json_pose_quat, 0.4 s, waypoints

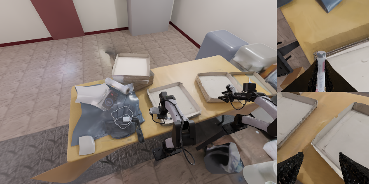R 243 -310 136, 68 35 -65, 44 -90 -3, 76. L 222 284 106, 2 10 -99, 94 -35 -2, 15. Camera -122 567 950, 60 -18 -78, -30 -95 0
{"right": {"position": [0.243, -0.310, 0.136], "rotation": [0.105, -0.886, -0.199, -0.405], "gripper": 0.076}, "left": {"position": [0.222, 0.284, 0.106], "rotation": [0.035, -0.822, -0.568, -0.037], "gripper": 0.015}}

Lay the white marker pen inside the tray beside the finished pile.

{"right": {"position": [0.224, -0.150, 0.131], "rotation": [0.154, -0.840, -0.319, -0.410], "gripper": 0.077}, "left": {"position": [0.261, 0.121, 0.117], "rotation": [0.034, -0.866, -0.495, -0.059], "gripper": 0.000}}
